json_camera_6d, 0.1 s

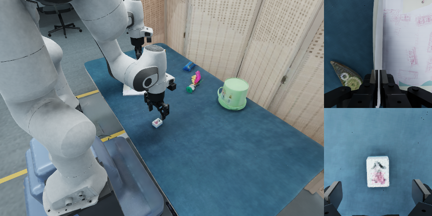R -25 26 875, 1 72 69, 70 49 -52, 76. L -135 -284 1109, 1 72 69, 5 69 -72, 3. Camera 692, -1 -73 -68
{"right": {"position": [-0.025, 0.026, 0.875], "rotation": [0.710, -0.490, 0.505, 0.704, 0.489, -0.515], "gripper": 0.076}, "left": {"position": [-0.135, -0.284, 1.109], "rotation": [0.999, -0.039, 0.029, 0.048, 0.688, -0.724], "gripper": 0.003}}

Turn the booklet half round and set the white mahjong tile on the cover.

{"right": {"position": [-0.023, 0.052, 0.902], "rotation": [0.704, -0.486, 0.518, 0.711, 0.476, -0.518], "gripper": 0.068}, "left": {"position": [-0.122, -0.269, 1.091], "rotation": [0.983, 0.124, -0.135, -0.183, 0.672, -0.718], "gripper": 0.000}}
